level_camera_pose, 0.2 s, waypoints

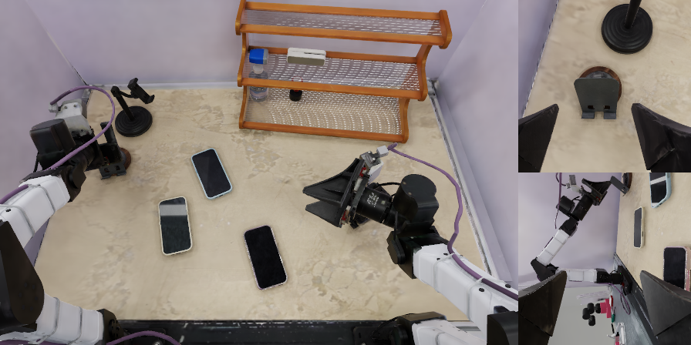R 94 608 269, -87 12 48, 15 99 3, 92. L -427 688 439, -19 57 80, 97 1 23, 92. Camera 802, -2 88 48, 100 2 0
R524652317413512548515599503092 L393672360481557580597501523092

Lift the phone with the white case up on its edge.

R510652315407502537502600500092 L408668344484573567597500523092
